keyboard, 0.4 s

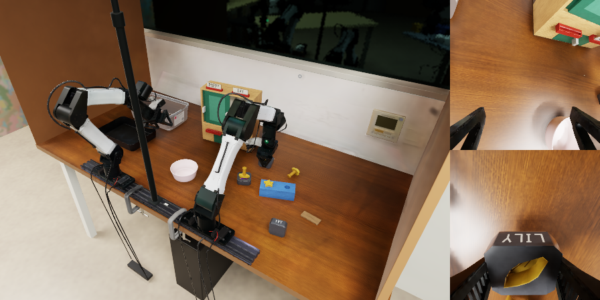R 181 860 1144, 0 100 4, 39 -3 92, 60. L -286 745 1266, 55 78 30, 81 -41 -41, 87. Camera 901, 0 57 82, 100 1 0

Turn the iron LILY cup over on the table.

R> d5 f18 w2 k1 q1 x41 L> a8 r4 w7 i4 e3 j6 x1
